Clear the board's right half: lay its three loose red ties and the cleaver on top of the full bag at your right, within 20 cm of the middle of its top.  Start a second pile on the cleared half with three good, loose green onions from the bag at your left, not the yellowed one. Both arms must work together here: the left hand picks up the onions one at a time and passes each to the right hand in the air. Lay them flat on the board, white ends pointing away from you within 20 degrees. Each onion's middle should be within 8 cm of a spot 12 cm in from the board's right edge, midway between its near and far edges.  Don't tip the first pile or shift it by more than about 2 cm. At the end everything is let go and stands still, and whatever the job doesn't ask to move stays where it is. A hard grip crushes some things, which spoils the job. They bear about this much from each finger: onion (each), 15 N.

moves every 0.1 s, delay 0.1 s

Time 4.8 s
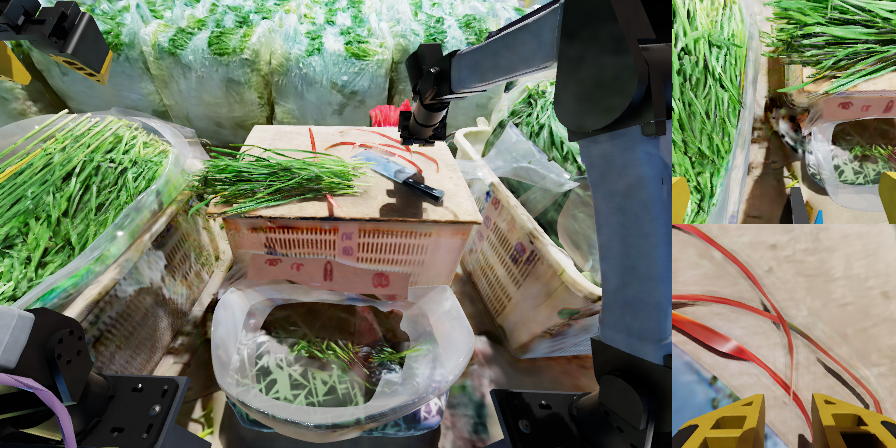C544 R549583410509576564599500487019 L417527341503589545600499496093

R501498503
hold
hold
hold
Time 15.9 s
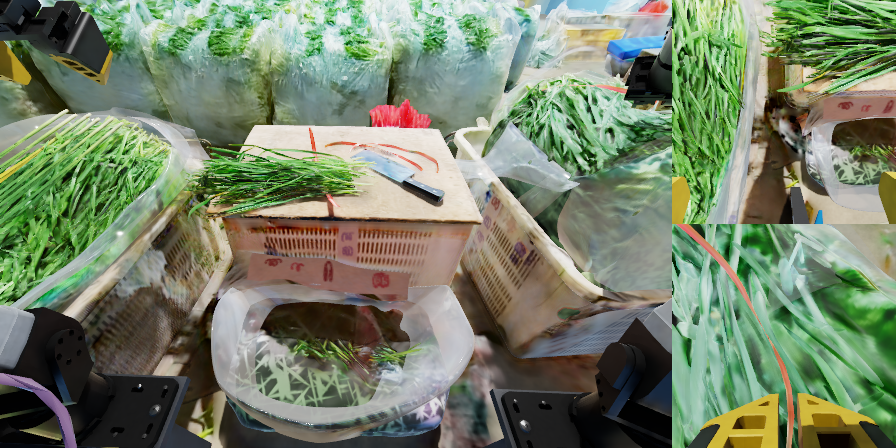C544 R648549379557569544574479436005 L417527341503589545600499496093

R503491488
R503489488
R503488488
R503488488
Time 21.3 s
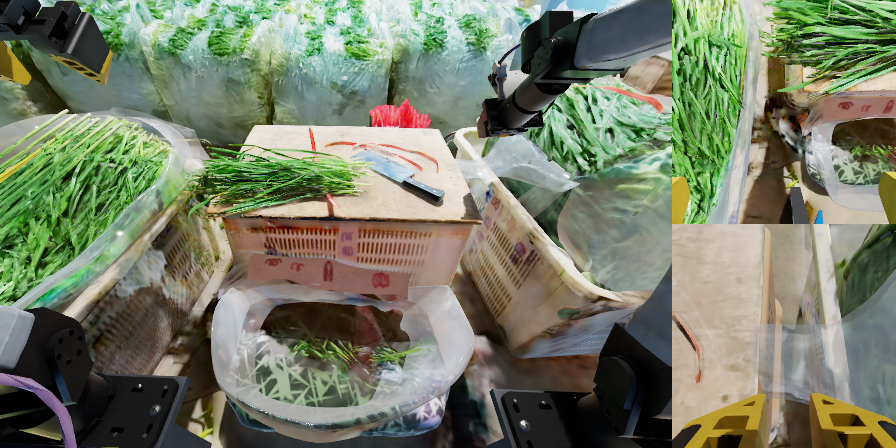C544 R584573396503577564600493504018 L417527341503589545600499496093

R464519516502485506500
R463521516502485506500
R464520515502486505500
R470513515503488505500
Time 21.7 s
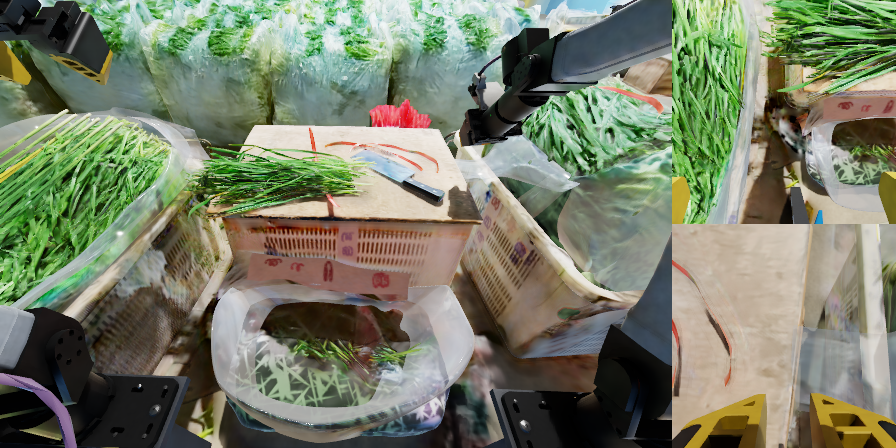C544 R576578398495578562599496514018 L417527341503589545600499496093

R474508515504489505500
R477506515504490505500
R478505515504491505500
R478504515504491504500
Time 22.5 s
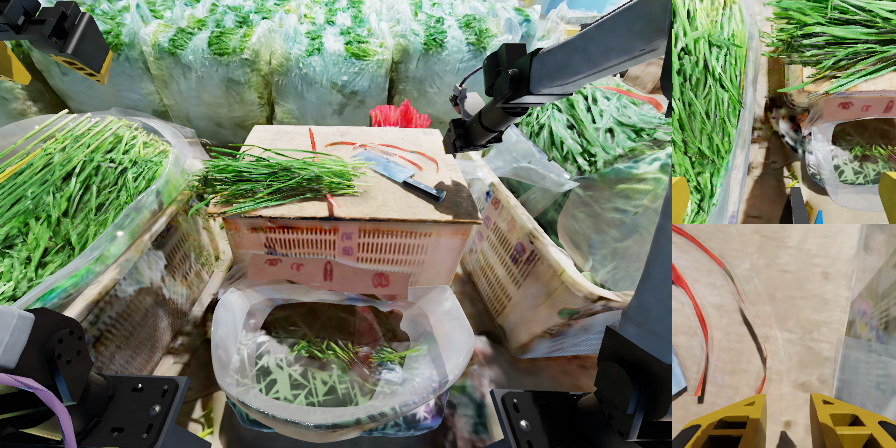C544 R570582400488578562598498522018 L417527341503589545600499496093

R484501512504493504500
R486500512504494504500
R487499512504494504500
R487500512504494504500
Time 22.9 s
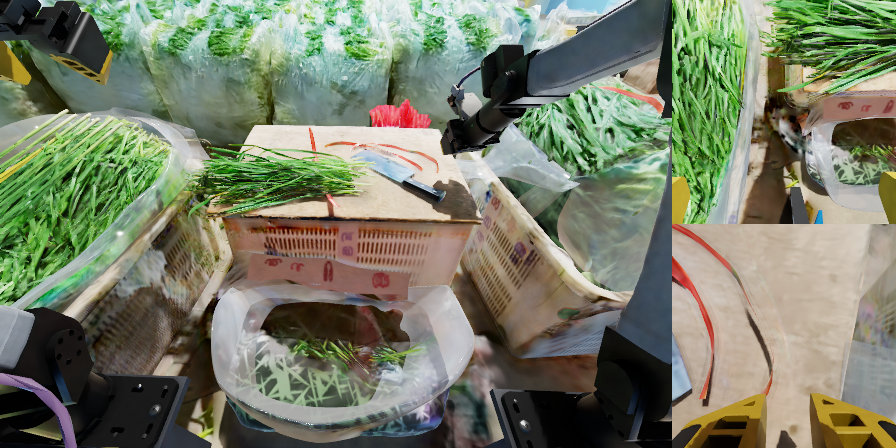C544 R569583400487578562597498523018 L417527341503589545600499496093

R487500512504495504500
R489500509503496503500
R492498506502497502500
R496497504
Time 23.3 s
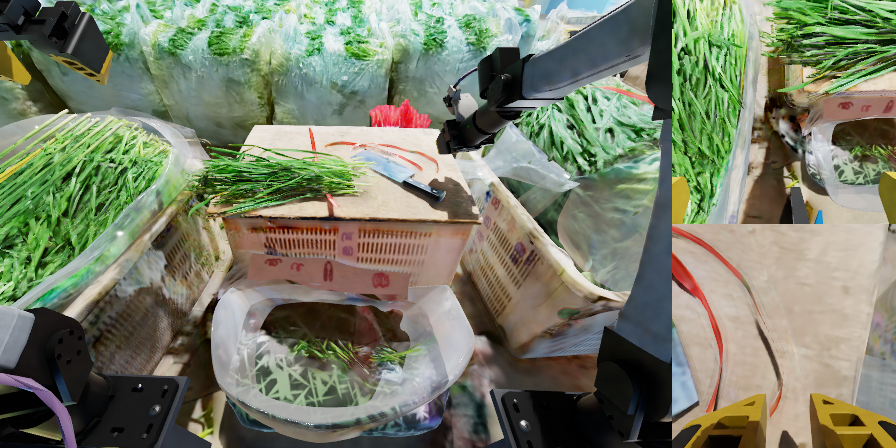C544 R566583402482576563596501527018 L417527341503589545600499496093

R499497502
hold
R501502499
R501502499
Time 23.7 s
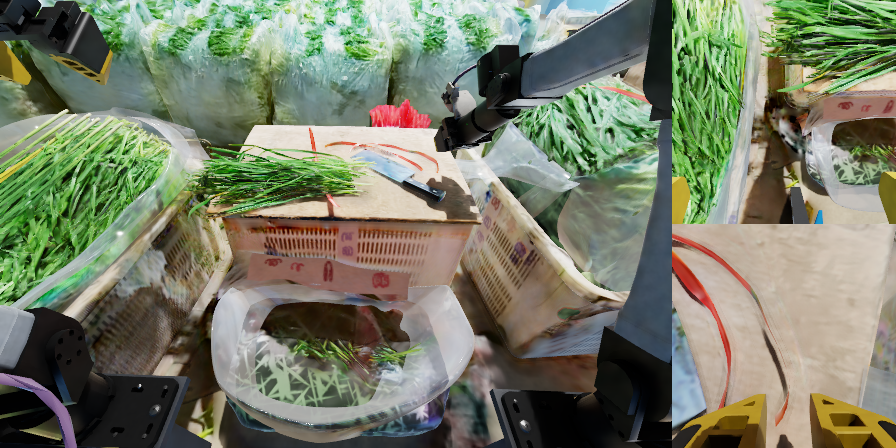C544 R565582403481575563596501528018 L417527341503589545600499496093

R501502499
R501502499
R501502499
R501502499
R501502499
R501501499
hold
R499509505499502500500
R497517510
R496524514500504500500
R495524515501505500500
R497518513502505500500
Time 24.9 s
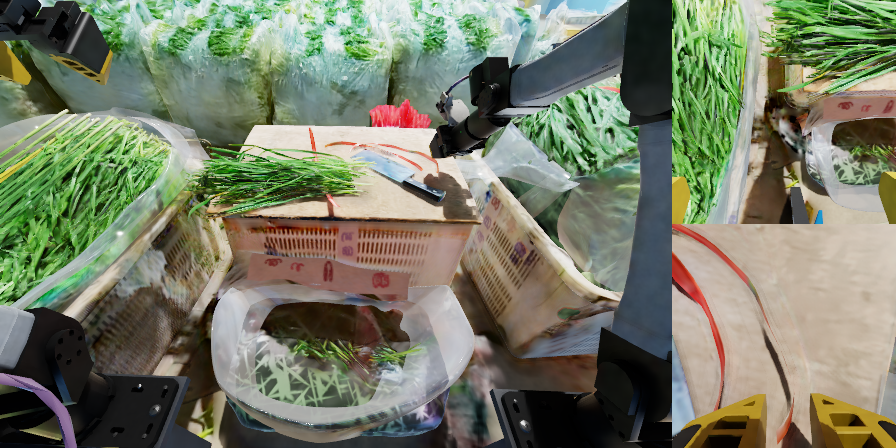C544 R564591405481577561596502528018 L417527341503589545600499496093

R500511513503504500500
R503507511504504500500
R504508509504504499500
R504505507503503499500
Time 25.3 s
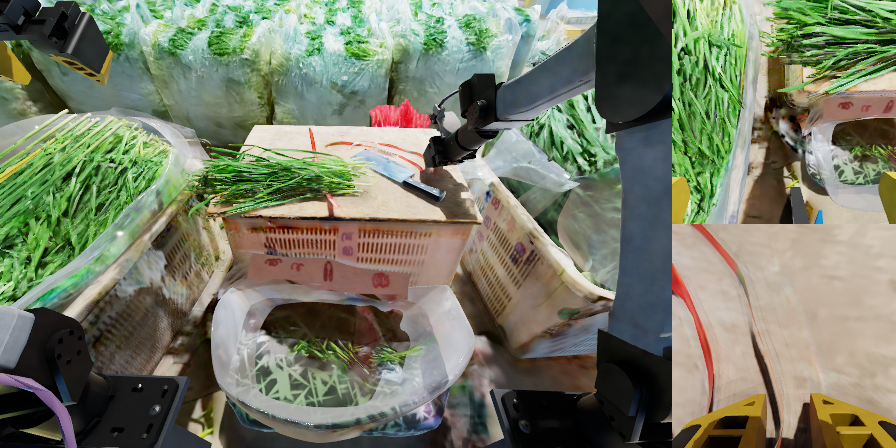C544 R563596407481576562596502527018 L417527341503589545600499496093

R503503504502503499500
R503502502502503500500
R503501502501503500500
R503501501501503500500
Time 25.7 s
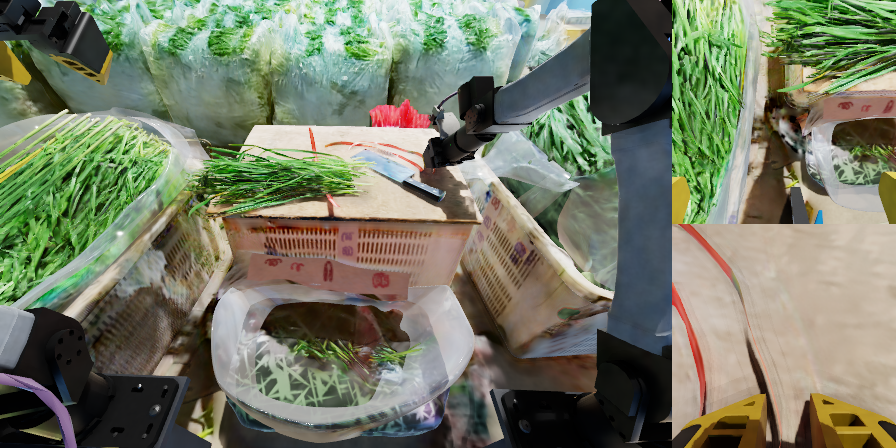C544 R563596408481575563596501527018 L417527341503589545600499496093

R503502500500503500500
R503502500500503499495
R502503499500502499495
R501503498500501500493
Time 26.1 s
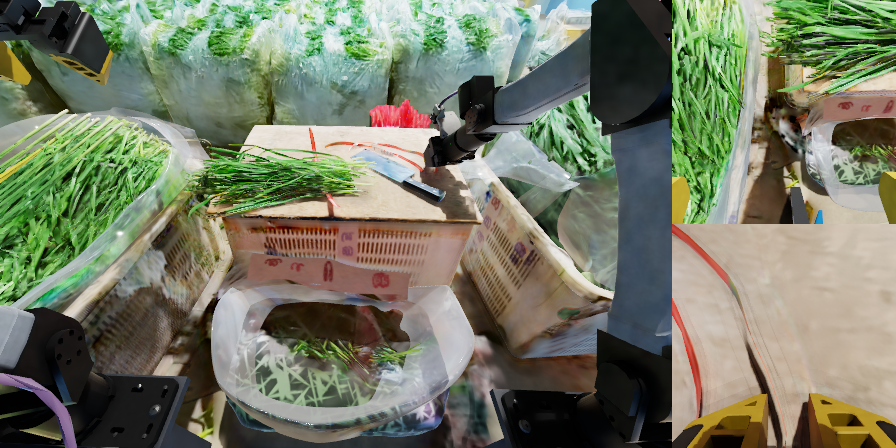C544 R564596409483575564597501524014 L417527341503589545600499496093

R500504498499500500494
R500504497499500500495
R500504497499500500495
R500504497
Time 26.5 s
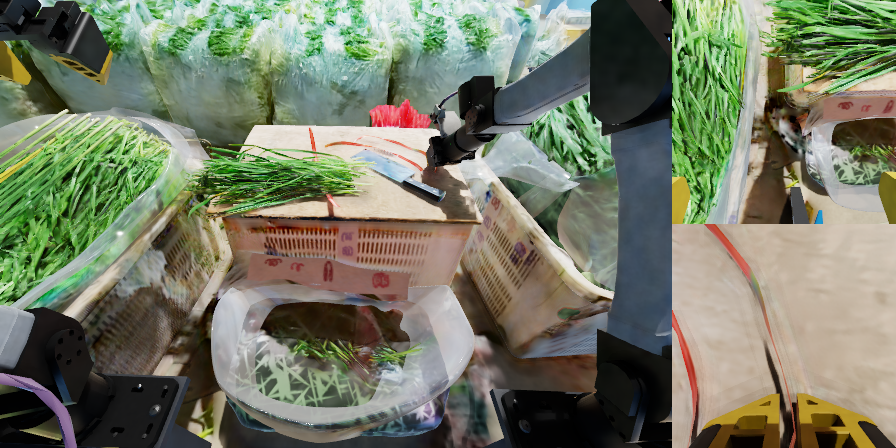C544 R564596409483574565597501524002 L417527341503589545600499496093

R500503497
R500503497
R500503497
R500495497498500500506
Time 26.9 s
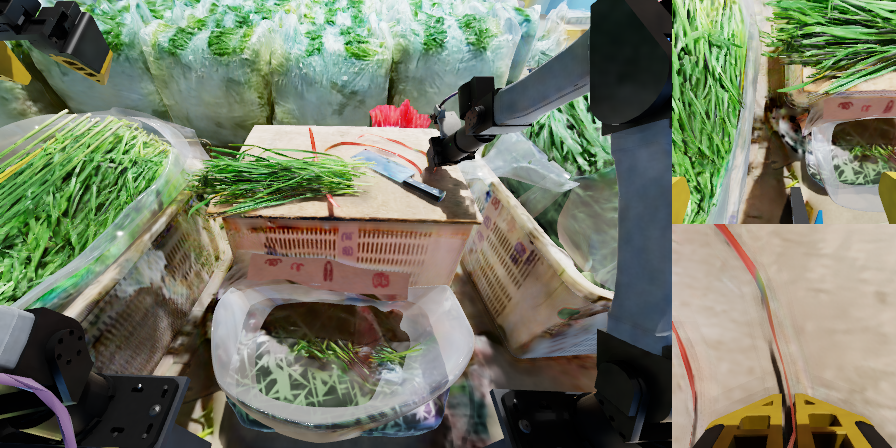C544 R564596409483574565597501524002 L417527341503589545600499496093

R500487497
R500475497
R500463497
R500456497
R500450498
R500451500
R499453504504499500500
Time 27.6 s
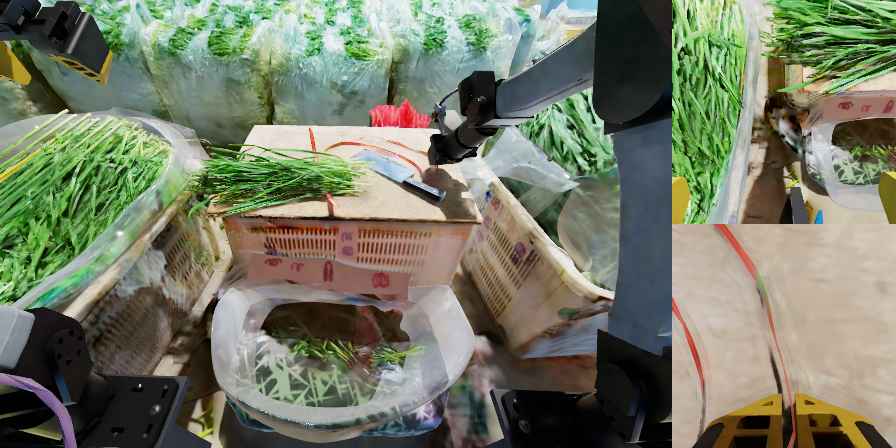C544 R564594407484578560597502524002 L417527341503589545600499496093

R499457505506499500500
R499459506506499500500
R499459507507500500500
R499459507507500500500
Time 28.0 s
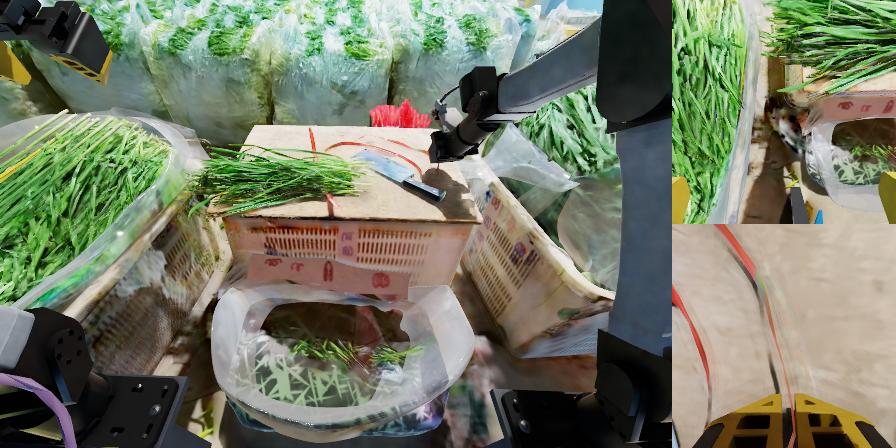C544 R564593406484579559597503524002 L417527341503589545600499496093

R499462507507500500500
R500472506505500500500
R500488503
R501504499
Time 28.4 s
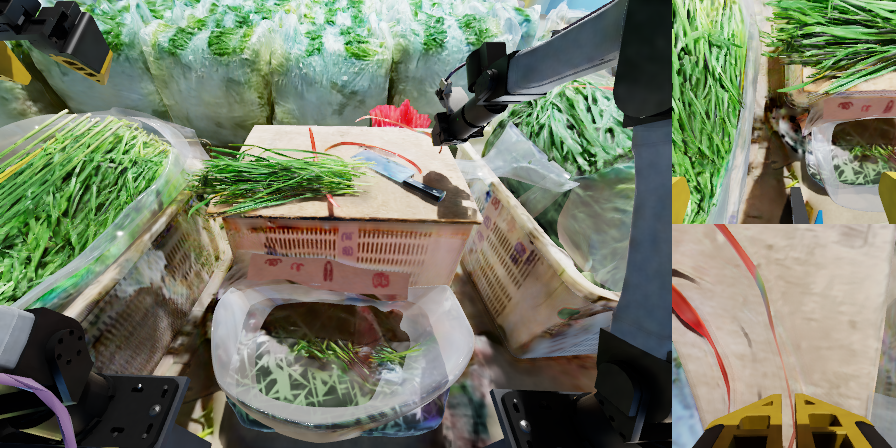C544 R563580409483574565597501524002 L417527341503589545600499496093

R501510497
R501509498
R501508499
R501508499
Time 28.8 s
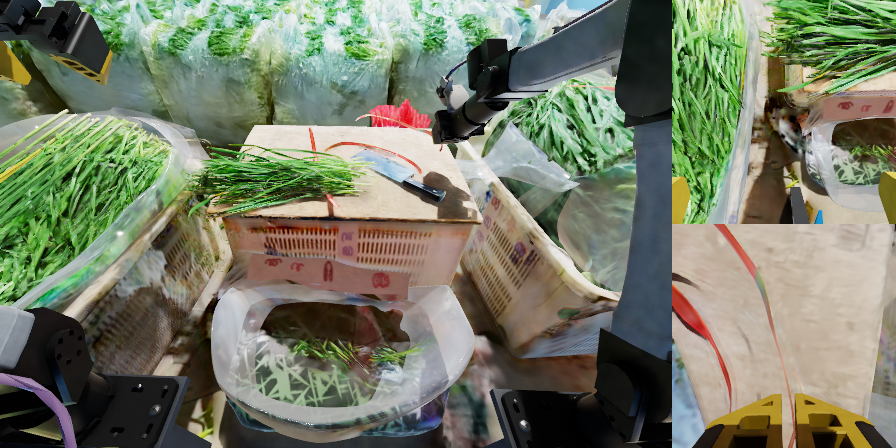C544 R564581409484575564597501524002 L417527341503589545600499496093

R500507499
R500507499
R500507499
R500507499
R500507499
R510500496499503499500
R521493492499506498500
R538481485500511497500
R552468479500515496500
R558456479502517496500
